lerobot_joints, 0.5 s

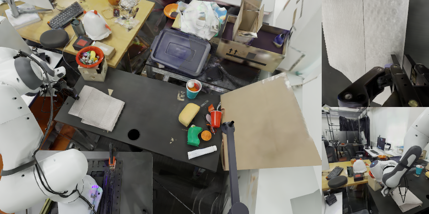R joints 28 56 -5 -94 -20 129 57, 552 164 106, -15 -43 -89, 29 84 -45, 13. Camera -101 -346 1213, 46 -1 -89, -2 -100 0
{"j1.pos": 27.7, "j2.pos": 56.1, "j3.pos": -5.3, "j4.pos": -93.7, "j5.pos": -20.2, "j6.pos": 129.1, "j7.pos": 57.4, "grip.pos": 15}

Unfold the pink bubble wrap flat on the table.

{"j1.pos": 8.8, "j2.pos": 27.8, "j3.pos": 1.2, "j4.pos": -128.0, "j5.pos": -12.3, "j6.pos": 153.2, "j7.pos": 38.8, "grip.pos": 0}
